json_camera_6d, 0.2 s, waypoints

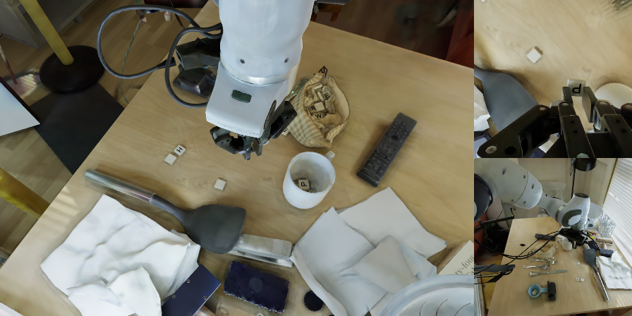R 24 -14 533, -1 49 87, 91 -36 21, 18. Camera 596, 0 -47 -88
{"arm": {"position": [0.024, -0.014, 0.533], "rotation": [-0.413, -0.797, 0.441, 0.910, -0.356, 0.210], "gripper": 0.018}}

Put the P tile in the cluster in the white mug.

{"arm": {"position": [0.061, -0.008, 0.519], "rotation": [-0.343, -0.829, 0.441, 0.939, -0.304, 0.160], "gripper": 0.000}}
